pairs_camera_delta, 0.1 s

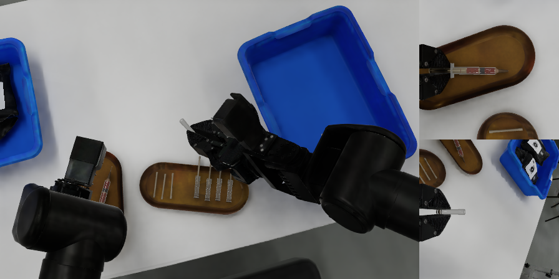R -22 -9 922, -61 -23 76, 59 -77 25, 7. L -214 154 987, 0 19 98, 97 23 -4, 7. Camera 1021, 0 -19 -98

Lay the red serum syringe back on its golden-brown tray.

R: position x=+9 y=-3 z=+7 rotation rx=-20.4 ry=-10.2 rz=+11.7 grip=-7 | L: position x=-2 y=+3 z=+2 rotation rx=-0.3 ry=+0.0 rz=-0.2 grip=-7
